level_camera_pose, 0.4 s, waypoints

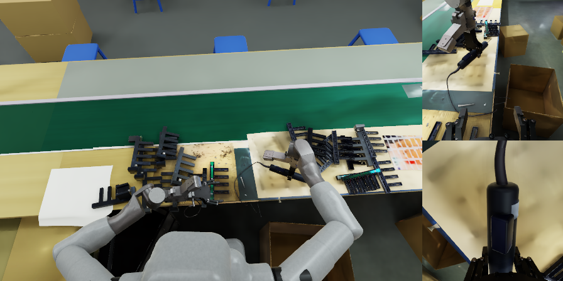R 378 1138 432, 14 99 -4, 40 -2 92, 36. L 15 978 296, 92 36 16, 17 1 -99, 70. Camera 1203, -1 87 48, 100 2 0
R595784358514599496540498592036 L504745324592536516517501401070

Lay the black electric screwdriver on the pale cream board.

R595790363518598493538500593000
